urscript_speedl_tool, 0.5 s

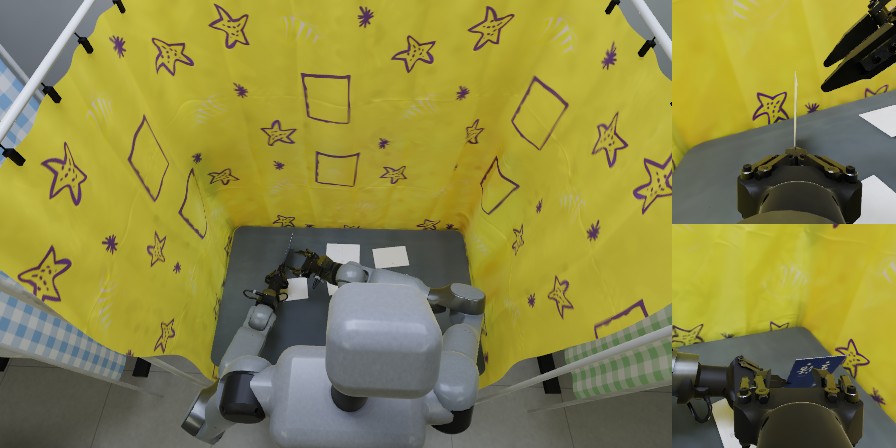R -172 1291 620, -71 54 45, 45 -15 88, 60. L -221 1397 657, 16 33 93, 95 20 -24, 1. Camera 1444, -1 86 52, 100 1 0

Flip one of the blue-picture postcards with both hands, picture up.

speedl(in_tool([-0.058, -0.003, -0.102, -0.11, -0.03, 0.07]), a=5) # right
rq_move(84) # right
speedl(in_tool([0.022, 0.007, -0.007, -0.02, -0.04, -0.31]), a=5) # left
rq_move(255) # left
